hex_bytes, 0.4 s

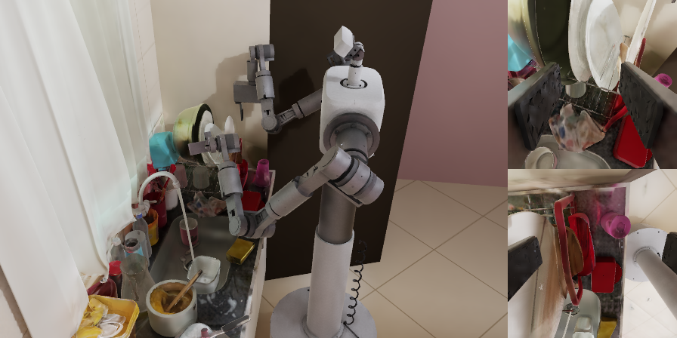R -4 1084 2002, 1 100 0, 99 -1 -16, 94. L -183 1058 1716, -13 53 84, 97 -10 21, 42. Camera 1426, 0 56 83, 100 0 0

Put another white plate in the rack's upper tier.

8008008008008008000007FB8127B27E380A7EF8D5
